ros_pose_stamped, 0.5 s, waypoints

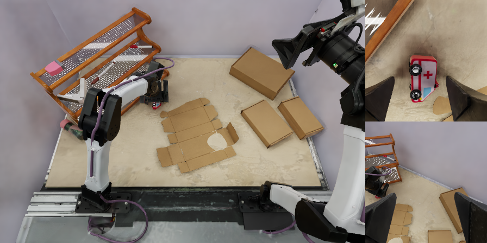R 299 -249 533, 89 46 0, 46 -88 10, 87. L 462 136 23, 46 1 -89, 3 -100 1, 78. Camera -114 13 861, 48 -1 -88, 0 -100 1
right_pose: {position: {x: 0.2995, y: -0.2489, z: 0.5330}, orientation: {x: -0.678, y: -0.203, z: -0.693, w: 0.134}}
right_gripper: {position: 0.0874}
left_pose: {position: {x: 0.4615, y: 0.1360, z: 0.0227}, orientation: {x: -0.972, y: -0.017, z: -0.236, w: 0.001}}
left_gripper: {position: 0.0775}

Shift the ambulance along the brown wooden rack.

right_pose: {position: {x: 0.2994, y: -0.2489, z: 0.5332}, orientation: {x: -0.678, y: -0.203, z: -0.694, w: 0.134}}
left_pose: {position: {x: 0.4600, y: 0.1329, z: 0.0136}, orientation: {x: -0.973, y: -0.015, z: -0.232, w: 0.003}}
left_gripper: {position: 0.0767}
